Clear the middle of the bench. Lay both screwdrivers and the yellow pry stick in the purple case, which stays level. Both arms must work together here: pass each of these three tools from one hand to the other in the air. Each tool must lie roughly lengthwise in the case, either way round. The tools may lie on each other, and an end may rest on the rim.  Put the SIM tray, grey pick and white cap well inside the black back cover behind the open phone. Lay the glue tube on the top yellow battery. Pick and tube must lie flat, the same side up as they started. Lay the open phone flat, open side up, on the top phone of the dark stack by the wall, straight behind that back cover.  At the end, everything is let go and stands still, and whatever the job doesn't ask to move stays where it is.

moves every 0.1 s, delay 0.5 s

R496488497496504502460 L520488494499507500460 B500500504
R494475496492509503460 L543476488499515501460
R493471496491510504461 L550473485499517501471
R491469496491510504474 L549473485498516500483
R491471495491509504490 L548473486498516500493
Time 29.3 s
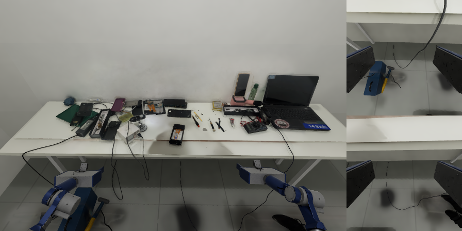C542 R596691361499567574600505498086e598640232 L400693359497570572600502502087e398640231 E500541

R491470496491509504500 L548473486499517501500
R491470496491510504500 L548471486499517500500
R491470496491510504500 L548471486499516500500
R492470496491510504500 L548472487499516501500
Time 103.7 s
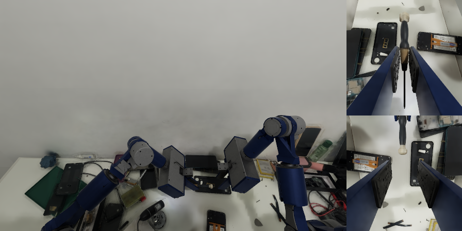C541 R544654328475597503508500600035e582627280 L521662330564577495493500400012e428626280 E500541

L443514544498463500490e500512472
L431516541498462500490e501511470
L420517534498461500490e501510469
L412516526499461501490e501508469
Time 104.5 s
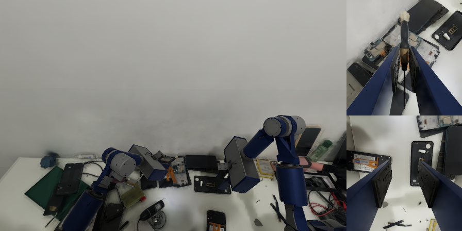C541 R544654328475597503508500600035e582627280 L487670359548577541570494428012e428634263 E500541

L449504493501483503490e501501485
L470502495500490502490e500500492
L490501498500496500490e500500497
L498500499
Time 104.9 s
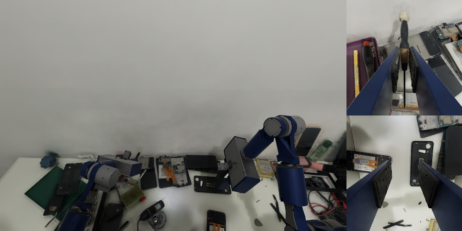C541 R544654328475597502508500600035e582627280 L448675365518578560597496475012e428637251 E500541

hold
hold
hold
L502506500500497500490
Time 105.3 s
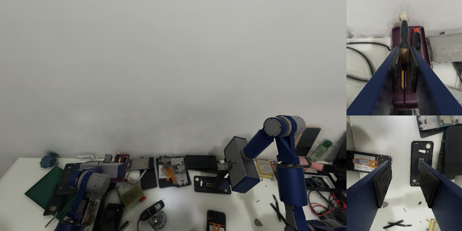C541 R544654328475597502508500600035e582627280 L430677363502577563600500497012e428637245 E500541

L503512500500495500490
L504513500500494501490
L502507500500496501490
L501506500
L500509500
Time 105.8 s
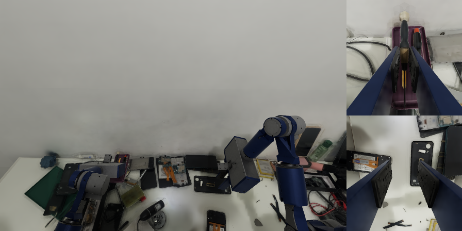C541 R544654328475597502508500600035e582627280 L430677363501577564600499498012e429637245 E500541

L500508500
L500506500
L500504499500500499514
L500502499500500499509
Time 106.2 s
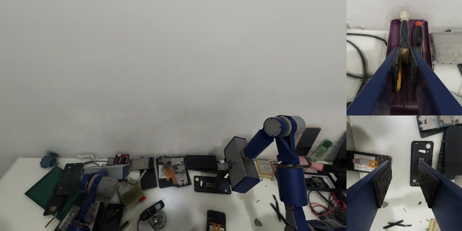C541 R544654328475597502508500600035e582627280 L431681363497577563600500505012e432636243 E500541

L500502498
L499502498
L500502498
L500502498
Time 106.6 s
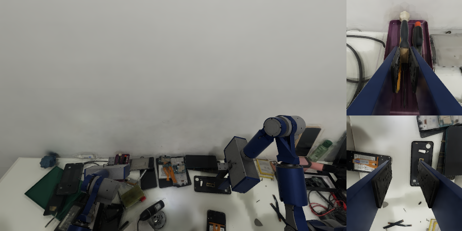C541 R544654328475597502508500600035e582627280 L432682365497576565600499505016e432636243 E500541

L500503498
L500487499
L500472499
L500472492500500500513
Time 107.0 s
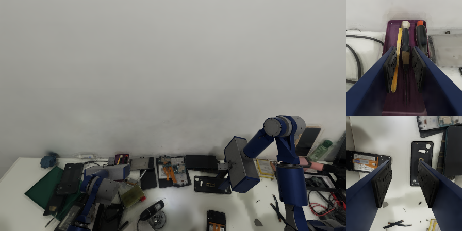C541 R544654328475597502508500600035e582627280 L432682365498576565600499504022e432636243 E500541

L500477485500500500513
L500479482
L501479482
L500489490
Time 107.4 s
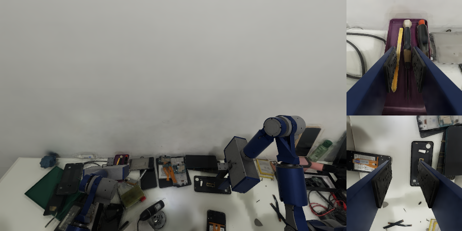C541 R544654328475597502508500600035e582627280 L431680363497577564600500505021e433636243 E500541

L500498498
hold
hold
R507508498500503500500e502505493
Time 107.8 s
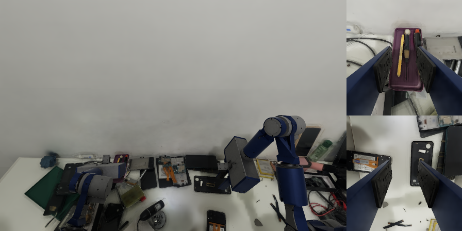C541 R544654328475597502508500600035e582627280 L431669357497577564600500505034e435635241 E500541

R525527491498511497500e505515474
R548546480496519493500e508524455
R567556466495524489500e511526439
R577556454495524486500e511522433
R571544452495520485500e510515440
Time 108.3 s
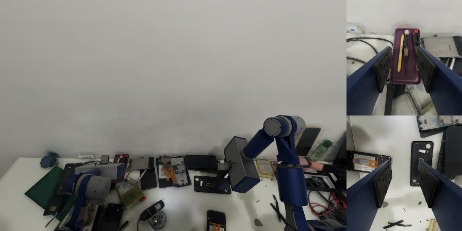C541 R544655328475597503509500600035e582628278 L431667356497577564600500505034e436635240 E500541

R546525465496512489500e507507462
R518509485498504496500e503502485
R503502497
hold
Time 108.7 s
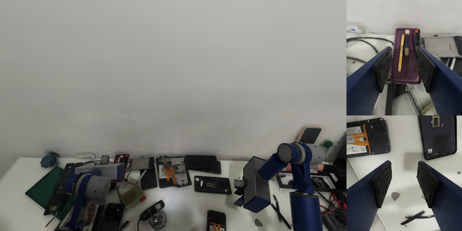C541 R566674317488599503537502593035e585636260 L431667356497577564600500505034e436635240 E500541

hold
hold
R500503500
R500506501
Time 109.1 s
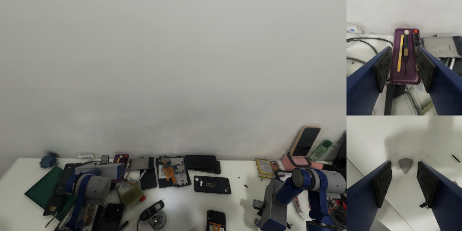C541 R583684305500600499551501586035e587640245 L431667356497577564600500505034e436635240 E500541

R500506501
R500506501
R500505501
R500504500
R500504500
R499504501
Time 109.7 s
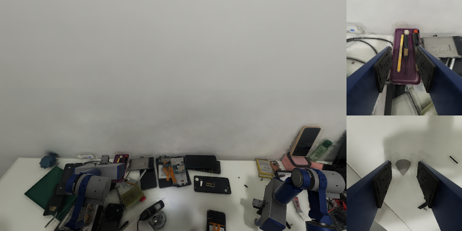C541 R583684307501600500551500586035e587640245 L431667356497577564600500505034e436635240 E500541

R499504501
R500504500501501500500
R500504500
R500503500
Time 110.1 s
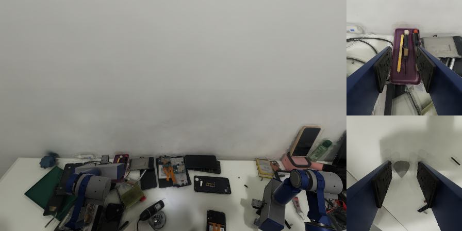C541 R583686307501600500551500586035e587640244 L431667356497577564600500505034e436635240 E500541

R500503500
R500504500
R500503500
R500503500
